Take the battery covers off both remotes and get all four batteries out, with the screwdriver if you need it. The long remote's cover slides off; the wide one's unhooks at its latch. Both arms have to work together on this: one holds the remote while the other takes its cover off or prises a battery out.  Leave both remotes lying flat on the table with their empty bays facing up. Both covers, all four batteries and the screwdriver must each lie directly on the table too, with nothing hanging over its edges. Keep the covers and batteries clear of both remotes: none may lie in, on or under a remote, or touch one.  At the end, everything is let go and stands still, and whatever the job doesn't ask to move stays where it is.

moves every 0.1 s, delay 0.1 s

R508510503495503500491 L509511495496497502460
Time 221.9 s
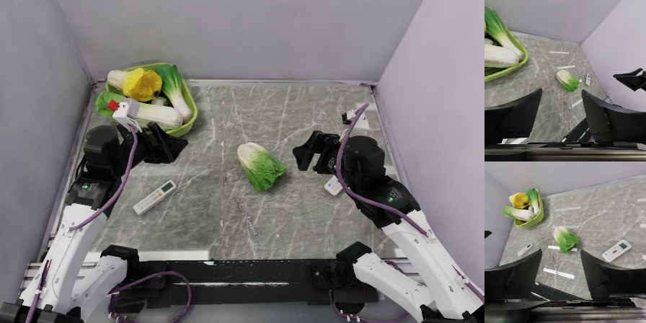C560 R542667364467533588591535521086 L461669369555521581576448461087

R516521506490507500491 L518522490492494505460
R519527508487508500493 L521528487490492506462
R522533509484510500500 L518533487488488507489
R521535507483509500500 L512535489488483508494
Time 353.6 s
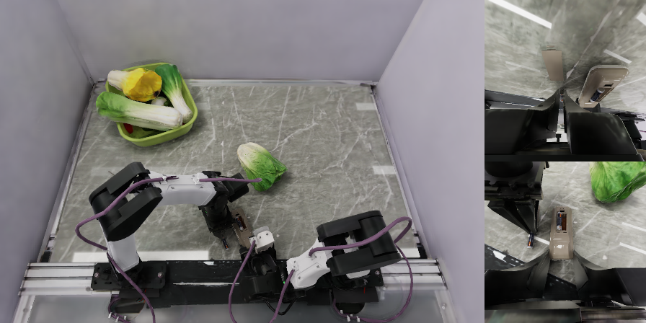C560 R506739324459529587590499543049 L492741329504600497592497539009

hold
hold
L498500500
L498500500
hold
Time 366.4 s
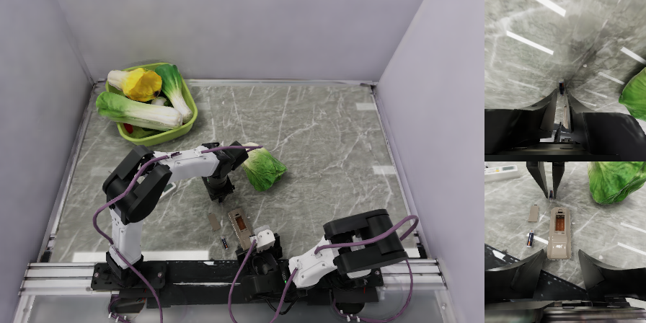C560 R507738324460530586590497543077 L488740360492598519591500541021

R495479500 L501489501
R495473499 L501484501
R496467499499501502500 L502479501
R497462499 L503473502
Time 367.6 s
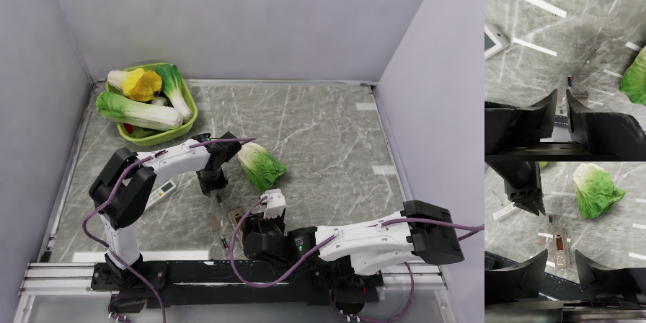C560 R508714335465544582594519529062 L481731360492598519595502532021

R490475517475503515500 L483491496500519497540
R490474517475504516500 L486490498501520496530
R490472517475504517500 L486490499501520495500
R490471517475504517500 L487490499501520495500
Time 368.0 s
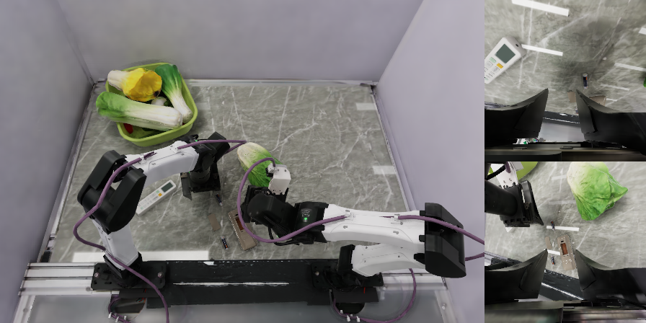C560 R507707344465558574592535516062 L473731358492598517599505517061

R489471517475504517500 L486491500501519495500
R489473516475504517500 L487491500501519495500
R489475516474504517500 L487491499501520495500
R489475516474504517500 L487491500501520495500
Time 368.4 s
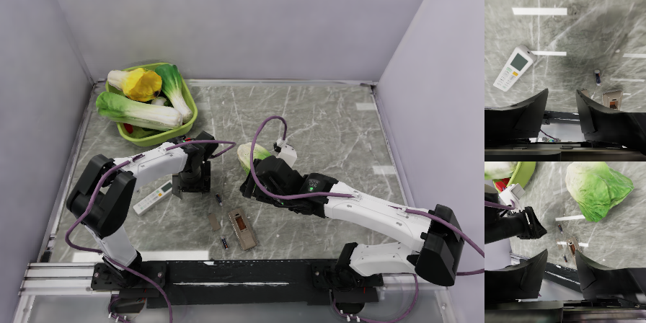C560 R507698354462570561586550497062 L465731358496599516600504499061

R489473517474504517500 L487492499501520495500
R488471517475505517500 L487492500501520494500
R489471516475505517500 L486493500501520494500
R489470516475505518500 L487493500501520495500
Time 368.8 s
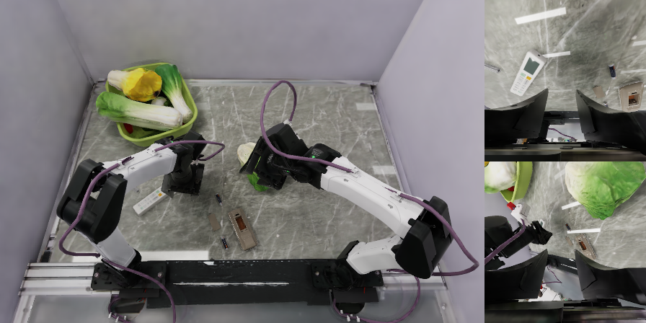C560 R506690363457577547578558477062 L457731357499599515599504483061

R490470517475506518500 L487493500501520495500
R490469518475506518500 L488493500501521495500
R491469518475506517500 L487493500501521495500
R491468518475506517500 L487493500501521494500
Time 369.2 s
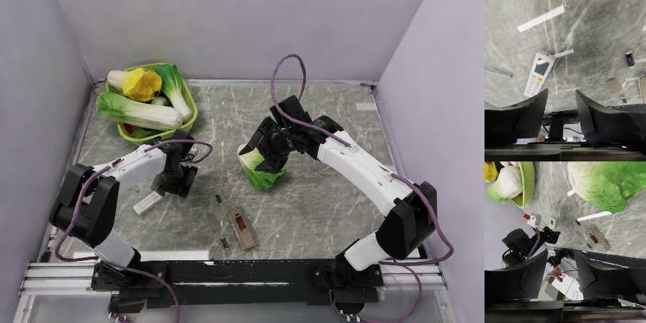C560 R505684371450580534569560460062 L451731357501599513595503470061

R492468517475506517500 L487493500501521494500
R492468517474506517500 L487494499501520494500
R493468517474507517500 L488494499501521495500
R493468517473507517500 L488494498501521495500
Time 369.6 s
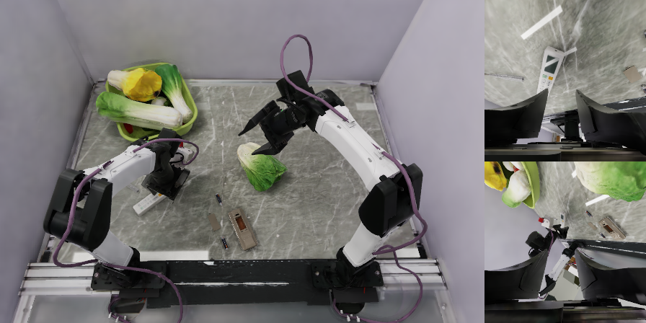C560 R504676382441578520556557440062 L443731357505599512588501453061

R494468517473507517500 L488494498501521495500
R494469515474507517500 L488495497500520495500
R494471512476506515500 L490495496500518495500
R495474508479505513500 L494495496500516495500
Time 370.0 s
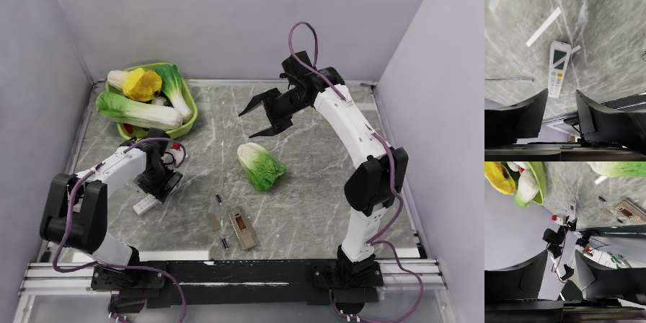C560 R504670389434574510546550427062 L438730357507599511581501441061

R495479502484503511500 L499495496500512495500
R497481501486503509500 L501495496500510495500
R498483501488503508500 L502495497500509495500
R497482505489503508500 L501495497500508495500
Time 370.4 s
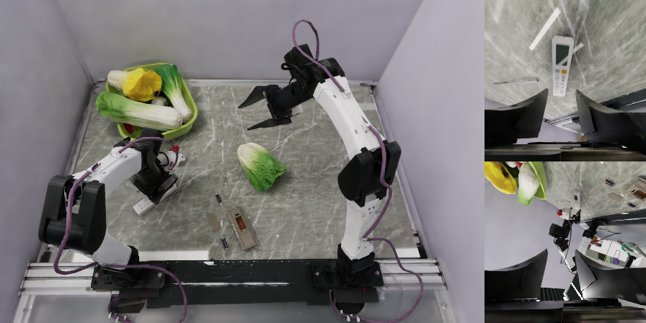C560 R503667392429570502540543419062 L435730357508599510574501433061

R497484506490503508500 L502495496500507494500
R498485505490503508500 L502495496500507494500
R498485505490502508500 L503495496500507494500
R498485505491502508500 L503495496500506495500
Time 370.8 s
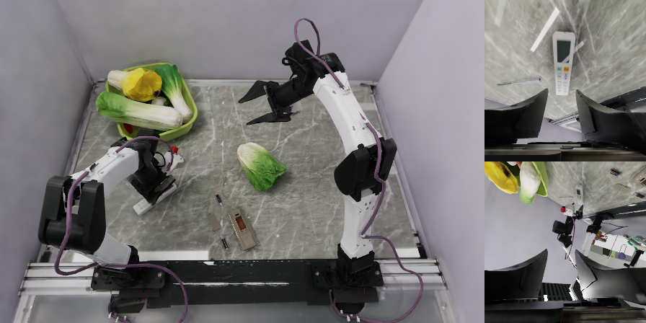C560 R503665395426568499536538415062 L432731357508599509571500429061

R498486503493502507500 L505495497500505495500
R498489500494501505500 L507495497501504495500
R499490498495501505500 L507495497501503495500
R499490499496501504500 L508495497501502494500
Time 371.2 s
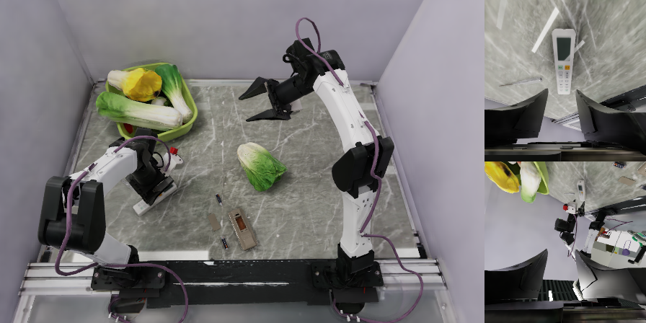C560 R503664396425566498534536413062 L431731357508599508568500427061

R498491499496501504500 L508494497501501494500
R499492500497501504500 L507495498500501495500
R499492500498500504500 L505497498500500497500
R499495500498500503500 L503500498
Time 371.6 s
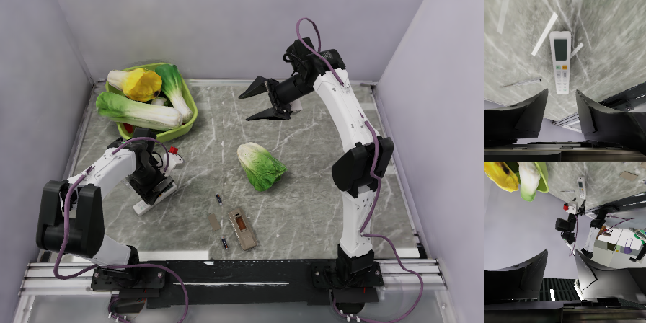C560 R503662396424564497533534412062 L433729357512599509567498426061

R499497501
hold
hold
hold
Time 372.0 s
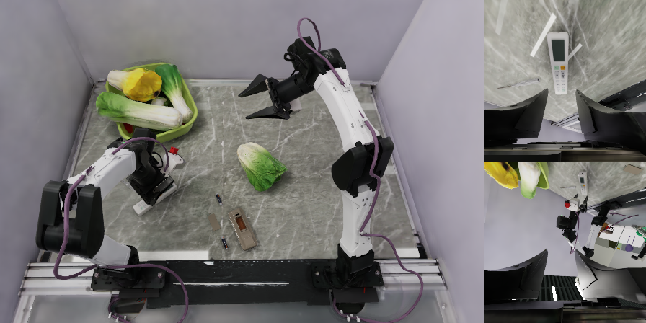C560 R503661396422563496532534412062 L433729356514599509567497426061

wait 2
L499509501
L498516502
L498520503
L498517506
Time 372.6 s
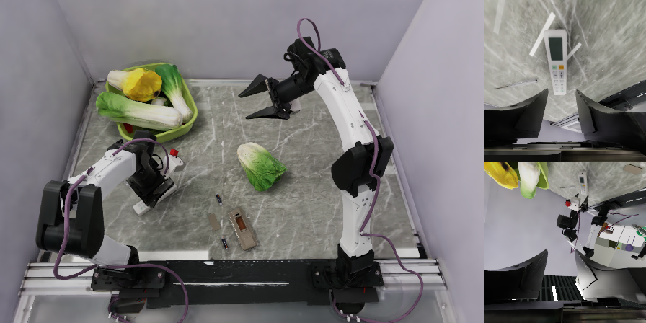C560 R503661396422563495532534411062 L433731355513599507567496426061

L498516508
L498515508
L498515506
L498515506
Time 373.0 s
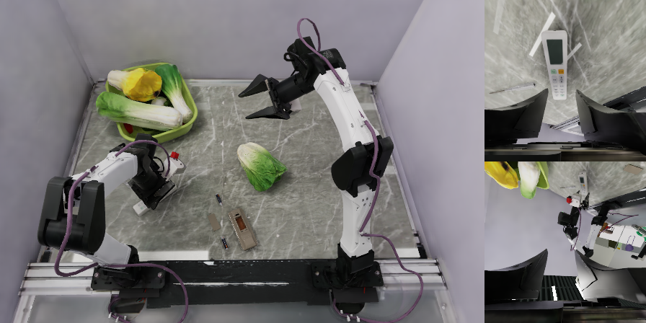C560 R503661396422562496532534411062 L433735355513599508567497426061

L498515505
L498514506
L498513505
L498510505
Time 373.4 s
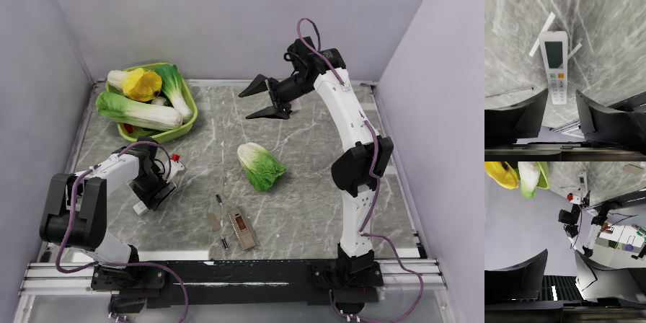C560 R503661396422562496532534411062 L433738355513599508567497426061

L498507505
L498505505
L498505504
L498505503
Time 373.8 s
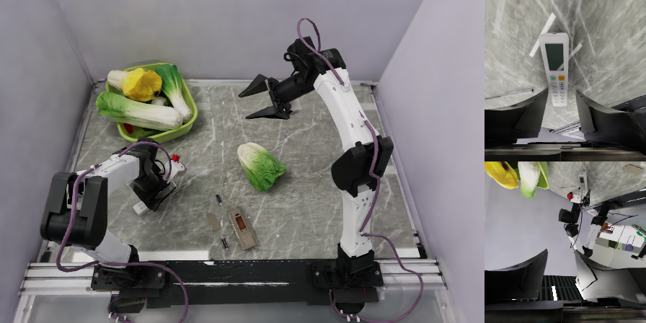C560 R503661396422562496532534411062 L433739356514599508567497426061

L498505503
L498504503
L498503502
L499501502
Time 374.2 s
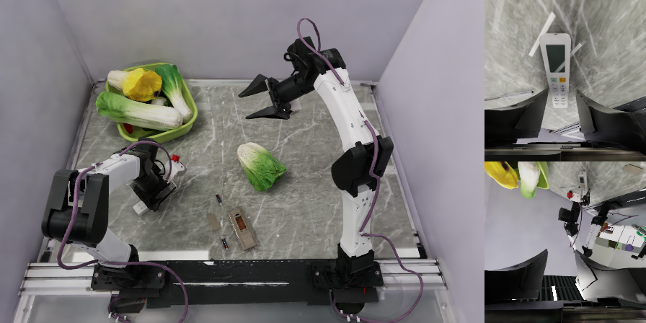C560 R503661396422562496532534411062 L433740356513599508568497426061

hold
hold
hold
hold
L500500500500500500462
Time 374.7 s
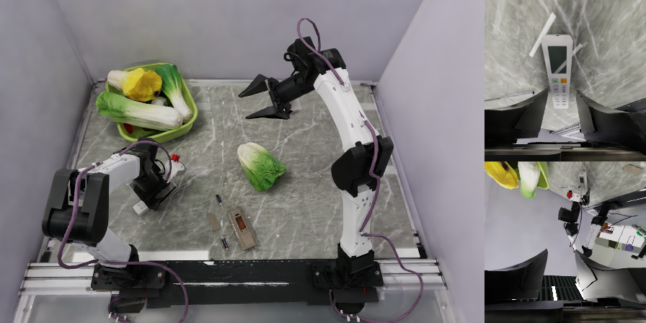C560 R503661396422563496532534411062 L433740357513599508568497426061

L500500500500500500462
L500500500500500500471
L500500500499500500488
L500500500499500500488
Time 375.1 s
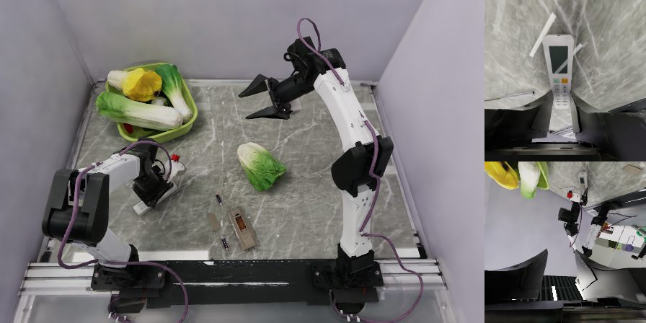C560 R503662396422563496532534411062 L433740357513599508568497426035

L500500500500500500488
R498501499 L500497500
R496503499 L500495500
R495504499 L500492500
R495506500 L500490500
R493507500 L500487501
R492507498 L500485501
R492504497 L502479503501501499490
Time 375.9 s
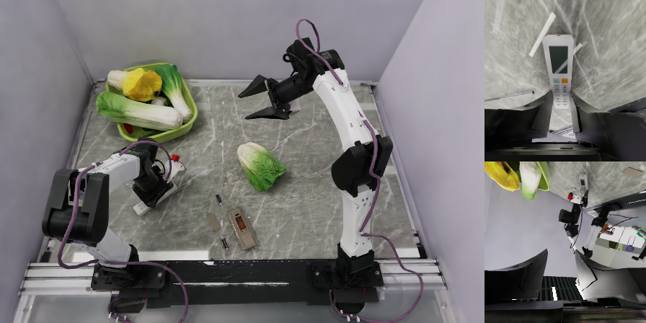C560 R502663397422563496532534411062 L433740356513599508568497426035

R494502497 L504474506503501498490
R497500497 L507470510506502497490
R498499497 L508468511507502496490
R498499497 L510468510507502496490
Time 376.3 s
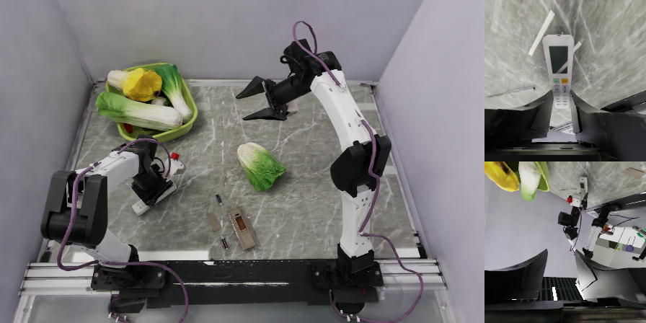C560 R501664397422563496532534411062 L433736356513599508567497426035

R498499496 L511468509506503495490
R498498496 L521465514509506492490
R499495496 L530461519513508488490
R500492496 L532464520514509487490
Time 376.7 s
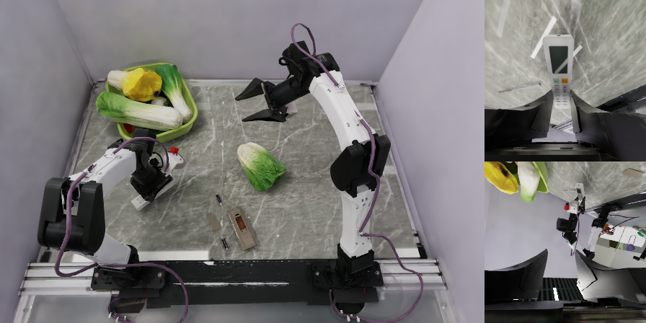C560 R501666397423563495532532411062 L434730358516598511566498425035

R501492497 L536462522516510485490
R501493497 L538461524517511484490
R501497499 L536463524516510486490
L540459528519511484490
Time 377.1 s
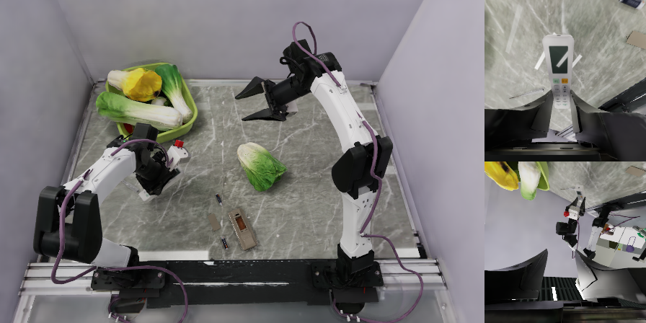C560 R501663396422563497531535412062 L442723363528594519559498420035

R500504501 L542456530520512483490
R500504501 L538459527519511484490
R500504501 L540455529521511483490
R500503501 L542453530522512482490
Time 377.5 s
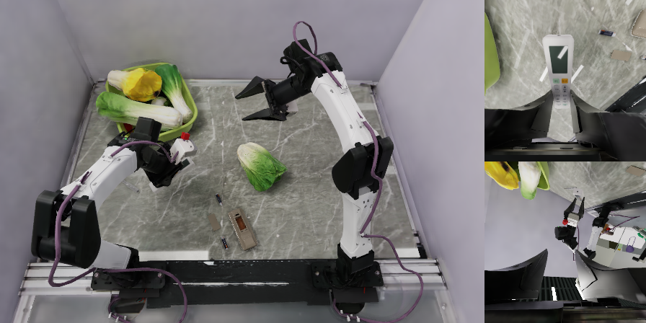C560 R501663396422563497531534412062 L450718368539588526553501415035

R500503501 L540454527521511484490
R500503501 L542450530522512483490
R500503501 L544447530523513482490
R500503501 L540449528522512483490
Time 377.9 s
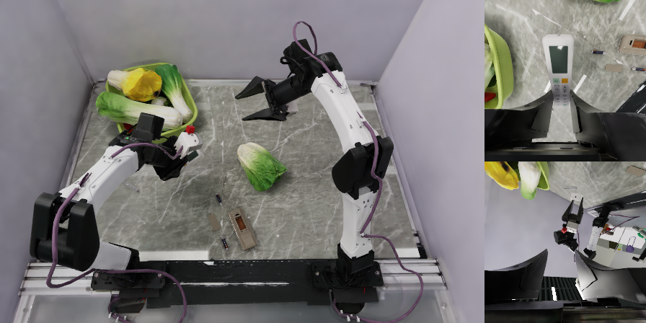C560 R501663396422563497531534412062 L457713373549581532548506412035

R500503501 L543447528523512482490
R500503501 L544445528523513481490
R500503501 L541447525521512483490
R500503501 L543444527522513482490
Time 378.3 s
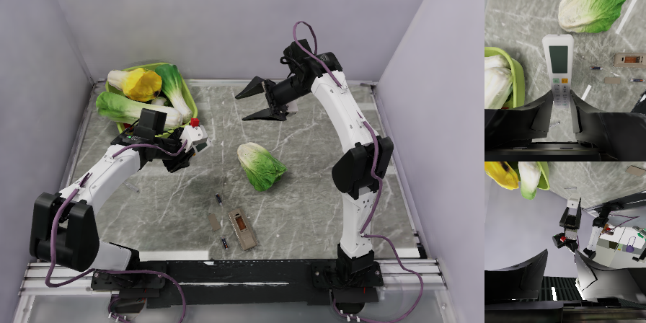C560 R501663396422563497531534412062 L466706380561569538541513410035

R500502501 L542446526521512482490
R500502501 L541450524520512483490
R500503501 L533458518516510486490
R500502501 L530459516515509487490
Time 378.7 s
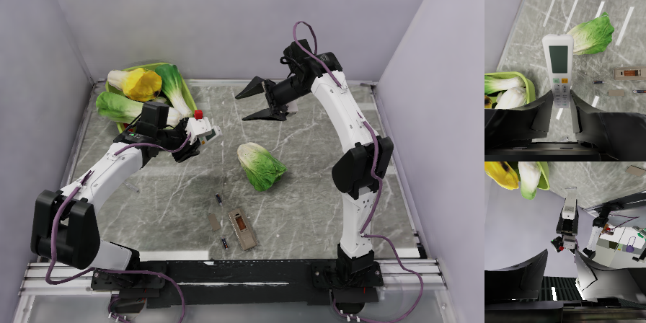C560 R501663396422563497531534411062 L473699385571558541535521409035

L528459514514508487490
L528459514514508487490
L527460512513508488490
L525461511512507489490
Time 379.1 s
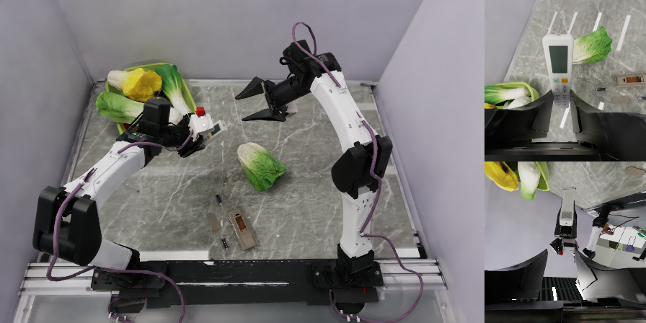C560 R501664396422563496532534411062 L476697388575552541533524409035

L523462509511506490490
L522463508511506490490
L522464508510506490490
L521465508510506490490
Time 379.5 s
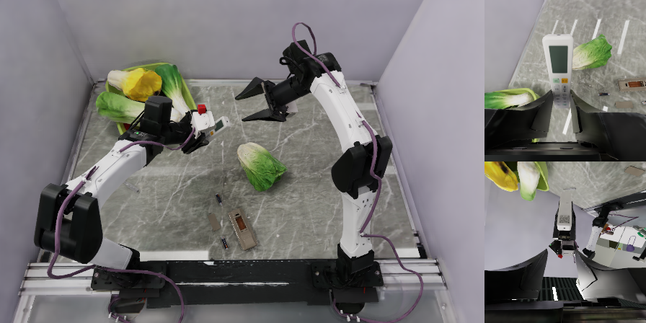C560 R501664396422563496532533411062 L479694390578548541532527409035

L519467506509506491490
L517469504508505492490
L515470503507504493490
L514471503507504493490
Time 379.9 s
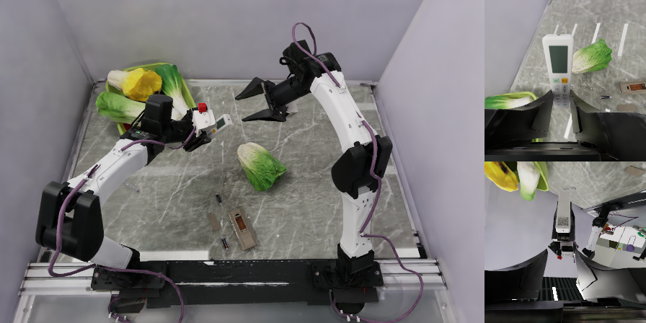C560 R501664396422563496532533411062 L480693391579545541531528409035

L514471503507504493490
L514471503507504493490
L512474502506504494490
L508482501504502496490
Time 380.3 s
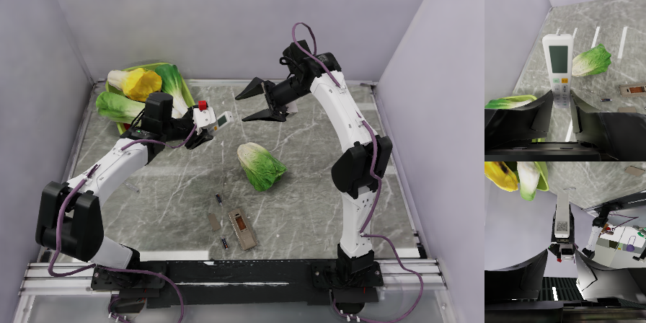C560 R501664396422563496532533411062 L483688392582540541530531410035

L503491500502501498490
L500498499
hold
hold
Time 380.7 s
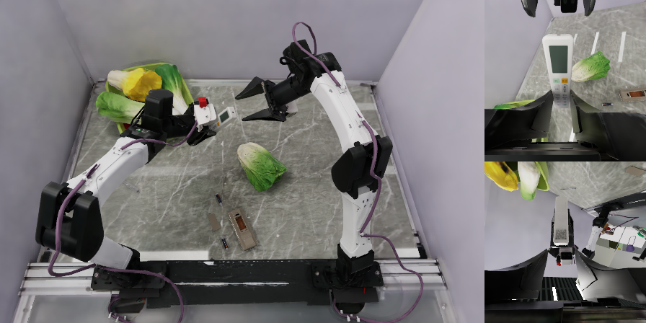C560 R501664396422563496532533411062 L484686392584537541530532410035

hold
hold
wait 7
L499502499
L499503499
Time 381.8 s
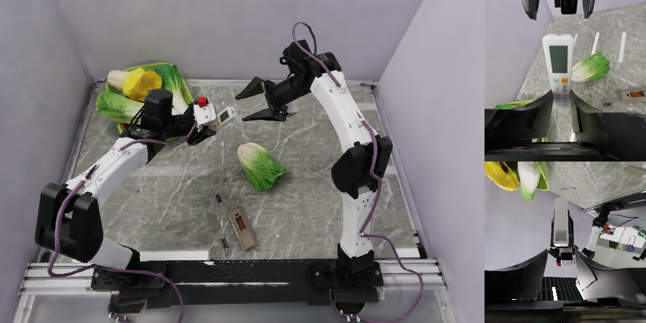C560 R501664396422563496532534411062 L484685392584537541530532410035

L499503500
R492504499501500501500 L499503500
R486507498500500502500 L499503500
R484508498 L499502500
R483508496 L500502500
R485503497
R488503498
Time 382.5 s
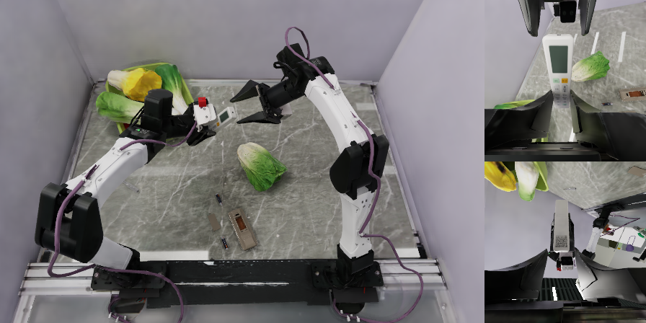C560 R496667396422562495532533411062 L484685392583537541530532410035

R490503497
R490504497
R490504497
R490503496
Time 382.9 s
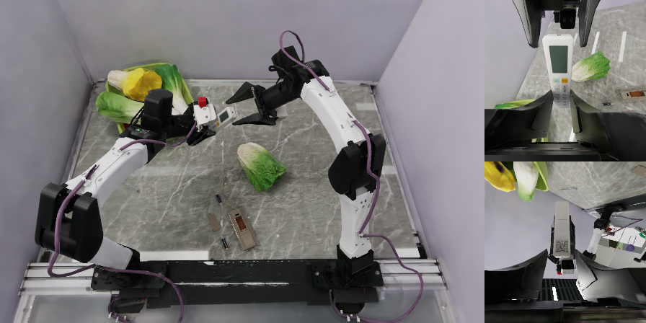C560 R494669396421562495532533411062 L484685392583537541530532410035

R493502497
R496502497
R498499497
R499499497
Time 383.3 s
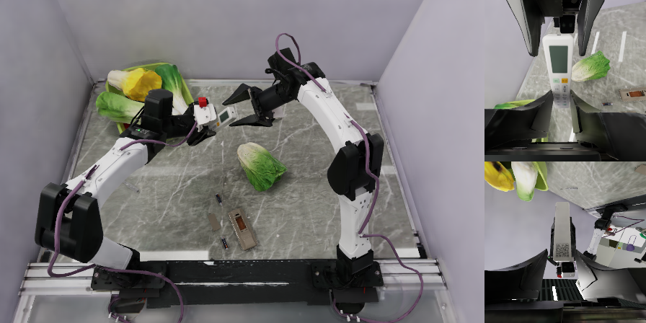C560 R492670396421561495532534411062 L484685392583537541530532410035

R499499497
R499499496
R499498496
R499495496
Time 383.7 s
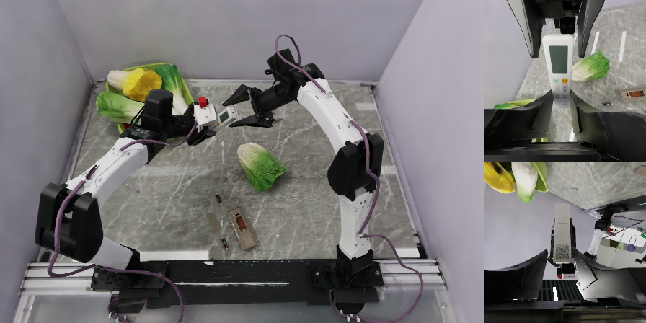C560 R492671396422562495531533411062 L484686392583538541530532410035

R500494498
R501496500
R501500500
R500503501
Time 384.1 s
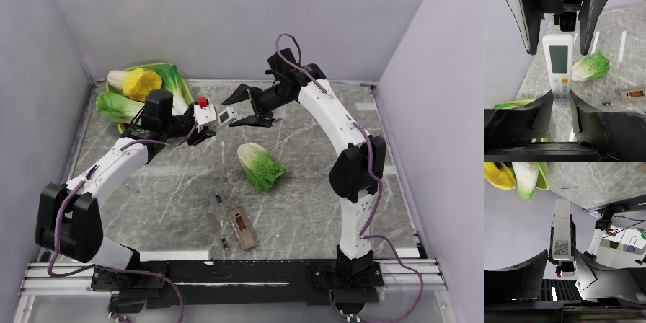C560 R492669395421561496531535411062 L484686392583538541530532410035

R500503501
R500503501
R500503501500500500461
R500503501500500500461
R500503501500500500472
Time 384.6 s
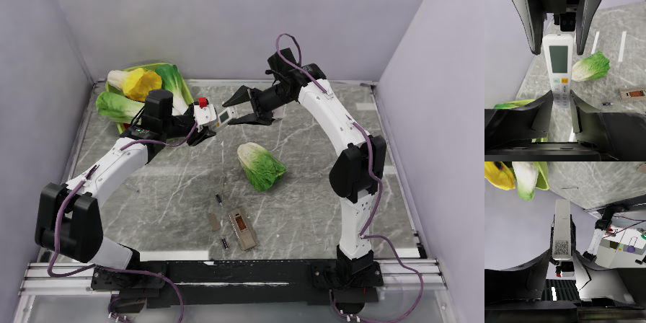C560 R492669395421561496531535411043 L484686392583538541530532410035

R500501501500500500489
R500501501500500500489
R500501501500500500489
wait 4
L500499500500500500523
L500499500500500500523
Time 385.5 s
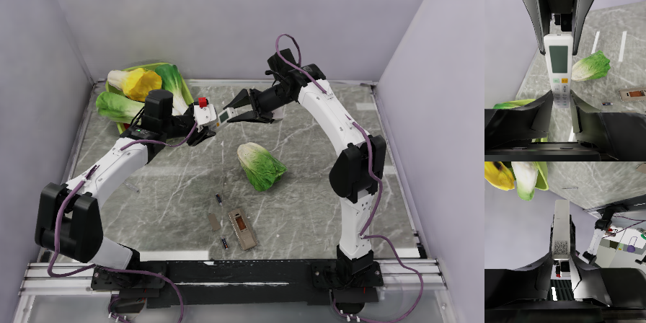C560 R492669395421561496531534411035 L484686392583538541530532410036

L500499500500500500521
hold
hold
hold
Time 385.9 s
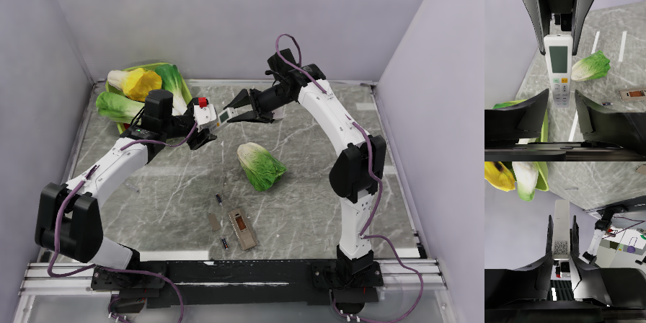C560 R492669395421562497531535411035 L484686392583538541530532410058

hold
L488494494
L475489487
L466486482
R497508492507496499490 L466494481496493499500
R495516485515493497490 L473510481491488499500
R493522478522490496490 L482527481485482499460
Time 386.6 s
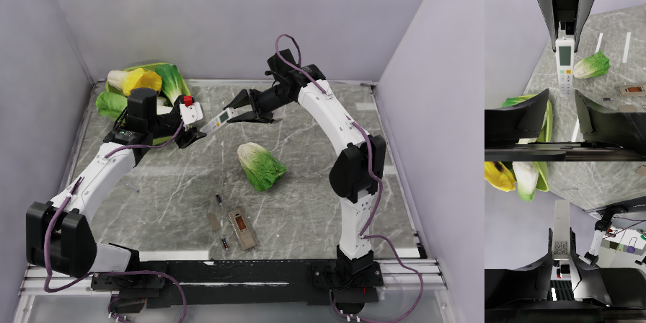C560 R492672395422562496532535412035 L477679388583534544532535412058

R492514472529488496490 L483533487482477498460
R491503473535487497490 L483531490482473498460
R492500477537487498490 L483526492484471497486
R492504480537487498490 L482523494485469497492
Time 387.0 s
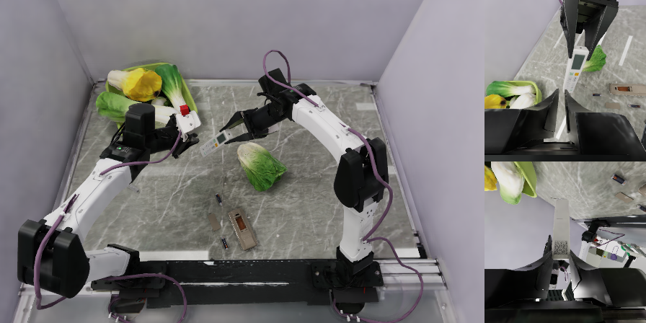C560 R489682384426568499545548425035 L473687381574541553549522415004

R492510482536488497490 L481522495486468497500
R492514483536488496490 L481522496486468497500
R491513484536488496490 L480524496486468497500
R491509485537488497490 L479525495485467497500
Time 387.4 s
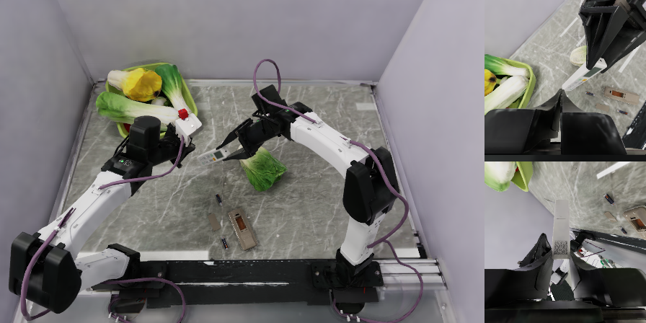C560 R486690374429570507556562445035 L470691377561546565568512428003

R491508486537488498490 L478527493485467497500
R491508487537488498490 L478528490485467497500
R490508488537488498490 L478529489485467497500
R489507489538489498490 L478528488485467498500
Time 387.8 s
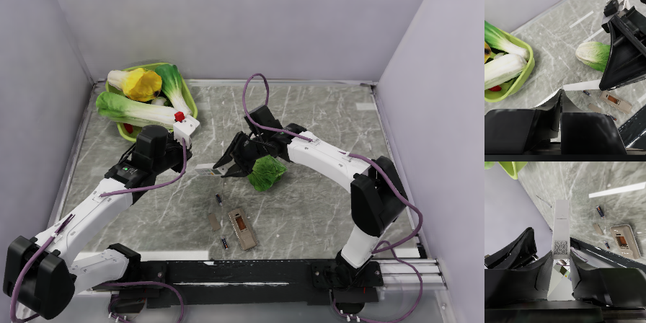C560 R484696365431571514564569467035 L468695374547551572582504443003

R489507489538489498490 L478528488485467498500
R489506490538489498490 L477528486485466498500
R489505492537489499490 L477529484486466498500
R488505493537490499490 L477529483486466499500
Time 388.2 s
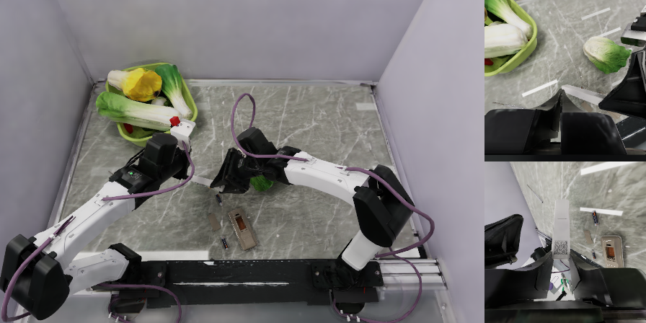C560 R482706354431569523571571499035 L466701370530560574594494467003

R488505493537490500490 L478529482486466499500
R487504493537490500490 L477529482486466500500
R487502494538490501490 L478530481486466500500
R486500495538491501490 L479528481487466500500
